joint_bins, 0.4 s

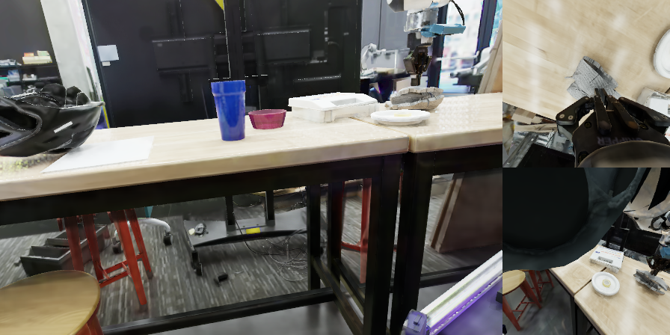R joints -39 25 -2 -81 2 108 -42, 530 -447 95, 0 -2 -100, -1 100 -2, 10. Camera -81 594 168, 82 -48 -31, -52 -85 -7

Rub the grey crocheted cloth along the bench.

125 131 132 138 126 121 84 199
